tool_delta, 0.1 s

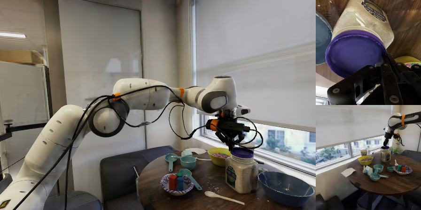R 338 268 708, 20 95 22, -73 0 68, 3. Camera 439, 0 7 100, 100 3 0

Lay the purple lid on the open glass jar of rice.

R498499501500499501518
